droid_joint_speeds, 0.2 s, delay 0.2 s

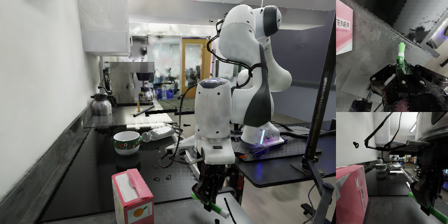R joints 28 33 14 -110 -9 142 -74, 463 417 35, -2 2 -100, -86 -52 1, 18. Camera 669 810 418, -20 -95 -25, -98 21 0

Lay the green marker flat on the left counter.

[0.00, 0.01, 0.00, 0.03, 0.00, -0.05, 0.00, 1.00]
